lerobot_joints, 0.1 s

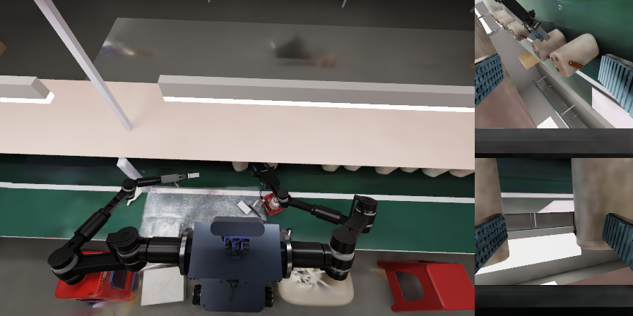R joints -41 46 -100 -29 37 -76, 588 -142 116, 86 35 -36, -34 93 9, 84. L joints 25 -9 -114 19 -46 38, 427 239 266, 36 -84 -42, 28 52 -80, 84. Camera -90 9 1422, 48 0 -88, 3 -100 2
{"right_j1.pos": -40.8, "right_j2.pos": 45.6, "right_j3.pos": -99.9, "right_j4.pos": -28.9, "right_j5.pos": 37.3, "right_j6.pos": -75.8, "right_grip.pos": 100, "left_j1.pos": 24.7, "left_j2.pos": -9.1, "left_j3.pos": -113.9, "left_j4.pos": 18.6, "left_j5.pos": -45.9, "left_j6.pos": 37.8, "left_grip.pos": 100}

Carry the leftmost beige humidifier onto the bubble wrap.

{"right_j1.pos": -40.8, "right_j2.pos": 45.6, "right_j3.pos": -99.9, "right_j4.pos": -28.9, "right_j5.pos": 37.3, "right_j6.pos": -75.8, "right_grip.pos": 100, "left_j1.pos": 24.9, "left_j2.pos": -9.2, "left_j3.pos": -113.8, "left_j4.pos": 18.5, "left_j5.pos": -45.8, "left_j6.pos": 37.4, "left_grip.pos": 100}
